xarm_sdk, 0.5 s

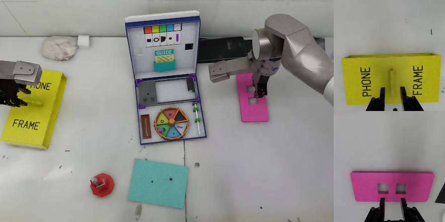R 512 -272 52, 0 -14 -99, 100 3 -1, 29. L 464 383 104, -3 -22 -98, -99 13 0, 28. Camera 149 -1 863, 34 -1 -94, 0 -100 1
right.set_servo_cartesian([512.1, -272.2, 52.3, -179.7, 7.9, 91.9])
right.set_gripper_position(346)
left.set_servo_cartesian([464.4, 383.4, 104.2, -179.8, -12.7, -97.7])
left.set_gripper_position(341)

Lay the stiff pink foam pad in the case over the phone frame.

right.set_servo_cartesian([513.0, -271.3, 33.6, -179.9, 7.9, 91.8])
right.set_gripper_position(352)
left.set_servo_cartesian([464.3, 383.3, 104.1, -179.8, -12.7, -97.7])
left.set_gripper_position(335)
